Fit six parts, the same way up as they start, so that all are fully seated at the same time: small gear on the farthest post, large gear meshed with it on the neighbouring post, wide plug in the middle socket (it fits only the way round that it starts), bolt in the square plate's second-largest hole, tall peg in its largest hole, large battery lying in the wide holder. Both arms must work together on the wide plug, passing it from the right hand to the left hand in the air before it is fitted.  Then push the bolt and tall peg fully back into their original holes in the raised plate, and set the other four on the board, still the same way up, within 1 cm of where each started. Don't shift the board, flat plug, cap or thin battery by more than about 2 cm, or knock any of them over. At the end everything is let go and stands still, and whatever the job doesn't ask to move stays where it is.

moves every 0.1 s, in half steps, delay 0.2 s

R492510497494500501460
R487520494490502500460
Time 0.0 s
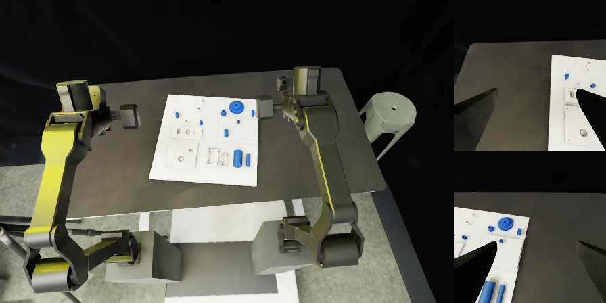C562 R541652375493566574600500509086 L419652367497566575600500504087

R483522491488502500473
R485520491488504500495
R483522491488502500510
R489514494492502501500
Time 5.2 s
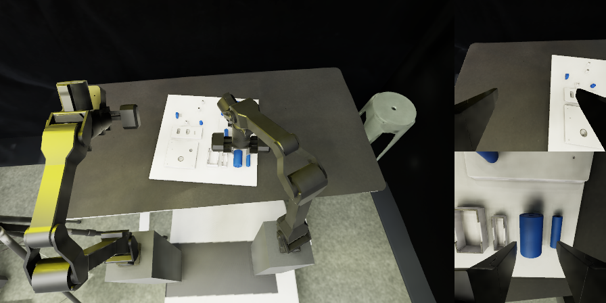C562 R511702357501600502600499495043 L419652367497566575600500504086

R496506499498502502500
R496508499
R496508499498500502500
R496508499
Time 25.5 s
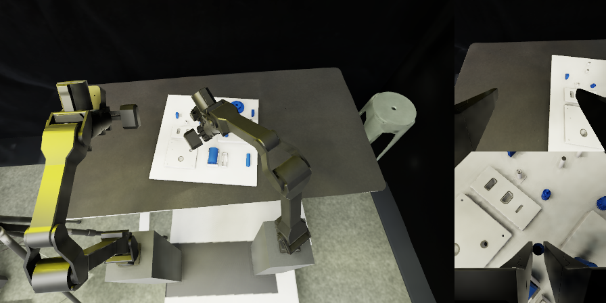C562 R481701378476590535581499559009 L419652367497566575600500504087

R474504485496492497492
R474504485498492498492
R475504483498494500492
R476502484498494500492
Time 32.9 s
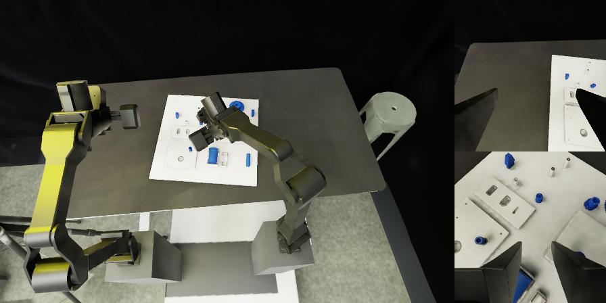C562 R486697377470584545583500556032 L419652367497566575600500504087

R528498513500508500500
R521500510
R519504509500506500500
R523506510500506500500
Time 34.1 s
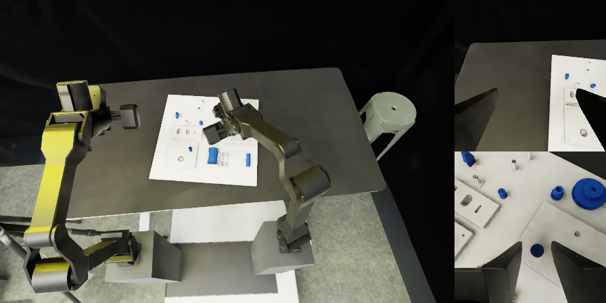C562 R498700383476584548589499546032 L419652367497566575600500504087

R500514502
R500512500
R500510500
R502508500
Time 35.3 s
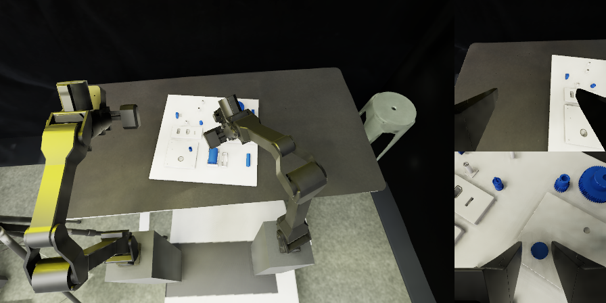C562 R498706383476584548589500546032 L419652367497566575600500504087

R500508500
R500506500
R500502500
R500500502
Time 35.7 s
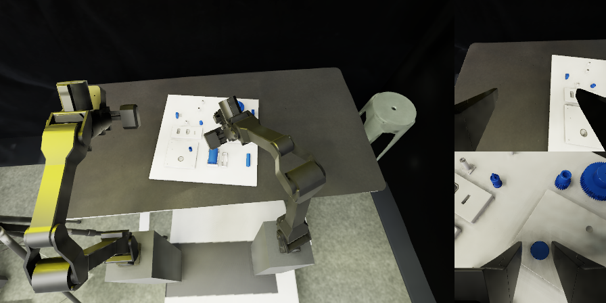C562 R498708383476585548589500546032 L419652367497566575600500504087

R500500502
R500498500
hold
hold
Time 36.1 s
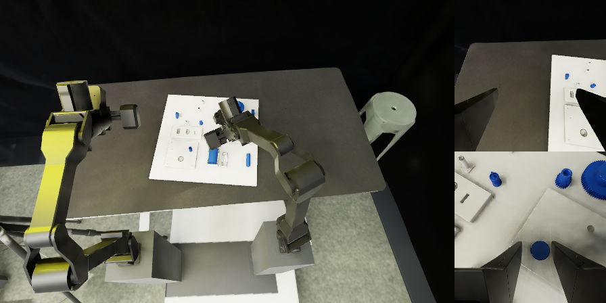C562 R498709383476585548589500546032 L419652367497566575600500504087

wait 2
R500500502502500500495
R500500500500500500495
R500500498500500500493
R500500500500500500493
R502500500500500500493
R500500500500500500494
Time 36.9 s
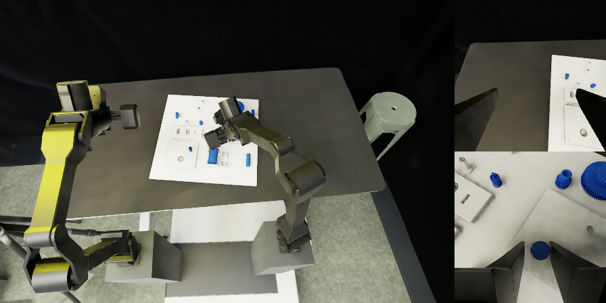C562 R499708383476584548589499546021 L419652367497566575600500504087

R500502500500500500493
R500500500500500500494
R500500500500500500495
R500500500500500500495
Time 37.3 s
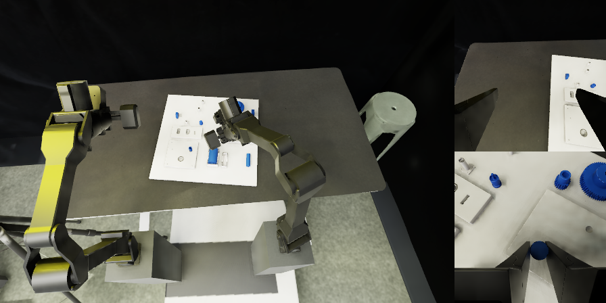C562 R499708383476584548589499546014 L419652367497566575600500504087

R500500500500500500495
R500500500500500500506
hold
hold
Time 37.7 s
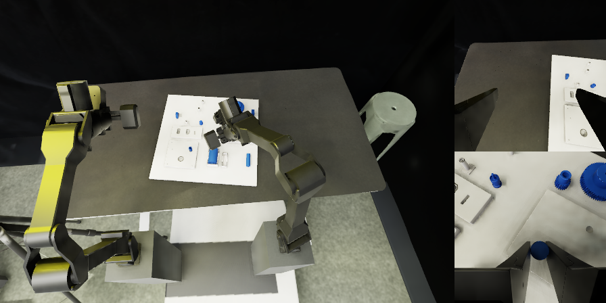C562 R498708383476584548589499546013 L419652367497566575600500504087

hold
R500482500500500500490
R500464500
R480456488500494500490
R459460477498488498490
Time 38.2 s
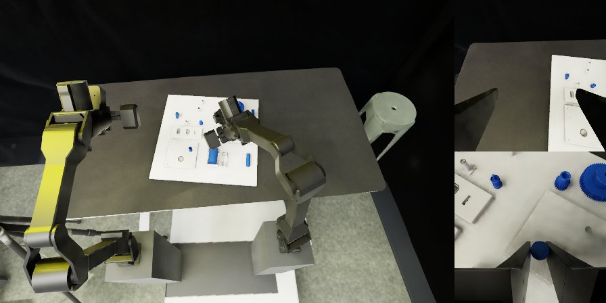C562 R498705383476584548589499546013 L419652367497566575600500504087

R459476477498488498490
R471488483498492500490
R476496488498494500490
R476496488498494498490
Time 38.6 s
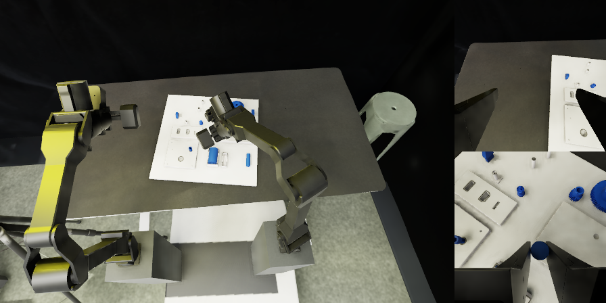C562 R492700379473585545586499552013 L419652367497566575600500504087

R474496485500494498490
R474496485498494500490
R474496485498492500490
R479496490500494500490
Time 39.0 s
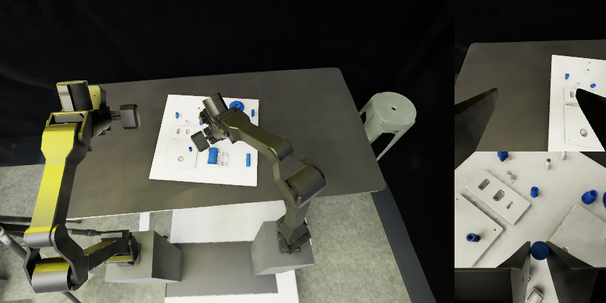C562 R486699376472586543583499556013 L419652367497566575600500504087

R480500488498494498490
R476500486498494498490
R474498485498492500490
R474500485498492500490
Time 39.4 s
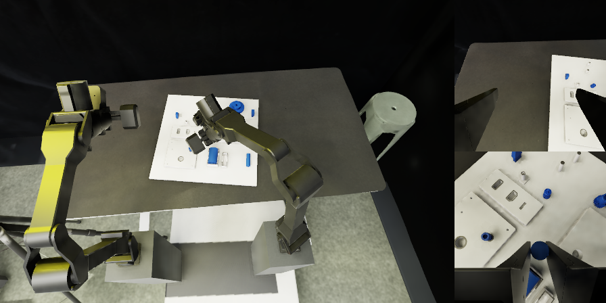C562 R483698374471586541581499559013 L419652367497566575600500504087

R476500488498494498490
R474500485498494498490
R474502485498492500490
R478500488500494500490
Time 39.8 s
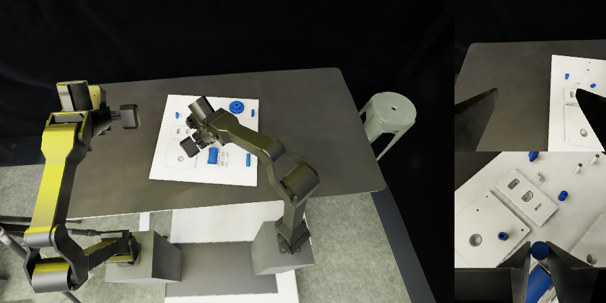C562 R477698371469587538577499564013 L419652367497566575600500504087

R476502488500494500490
R476504488498494498490
R474504485498492498490
R476504486498492498490
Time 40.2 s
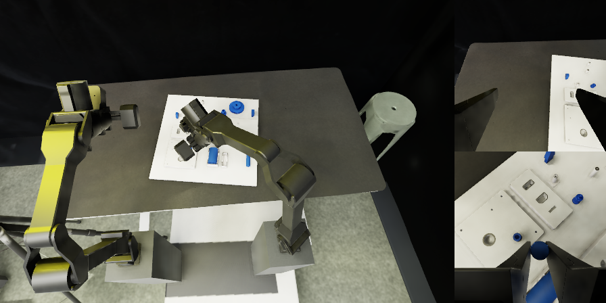C562 R473699368468587537574499567013 L419652367497566575600500504087

R474502485498492500490
R474502487498494500490
R476502488498494500490
R478504488500494498490
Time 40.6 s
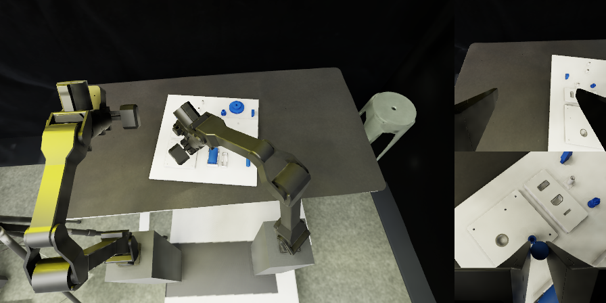C562 R468699366467588534571499571013 L419652367497566575600500504087

R482508489500494498490
R483510491
R485510493498496500490
R487508494
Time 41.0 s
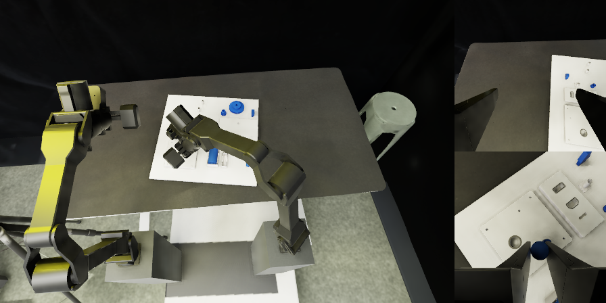C562 R463700363466589532568499574013 L419652367497566575600500504087

R487506494500496500490
R489506494
R491506496500496498490
R491504496
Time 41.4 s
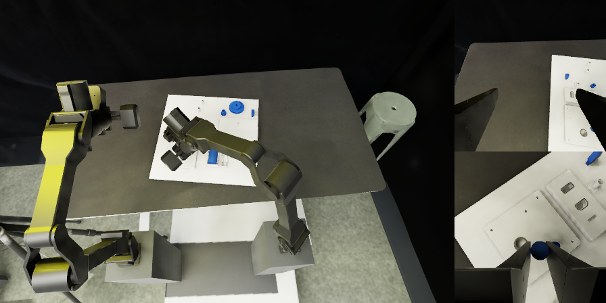C562 R461702361466589531566499575013 L419652367497566575600500504087

R491504496
R492506497500498500490
R492504497
R492504497500498500490
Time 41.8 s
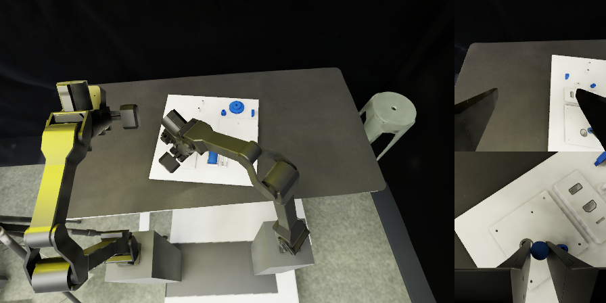C562 R459703360466589530564499576013 L419652367497566575600500504087

R494504497
R492504497500498500490
R492504497
R492504497500498500490
